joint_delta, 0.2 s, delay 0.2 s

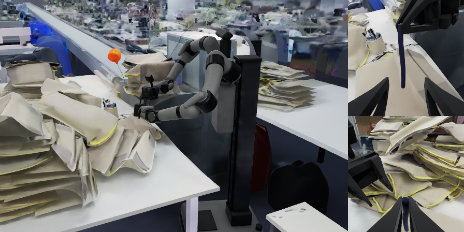R joints -61 68 -94 -106 63 -38 -12, 431 -109 232, 61 78 -10, 79 -62 -3, 8. L joints -36 49 -57 -101 37 -18 -42, 430 -24 193, 6 -98 -19, -99 -4 -15, 43. Camera 443 1799 812, -10 -93 -34, -99 10 0

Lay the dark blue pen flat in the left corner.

R502494497502483490502492 L498495496499495510508501
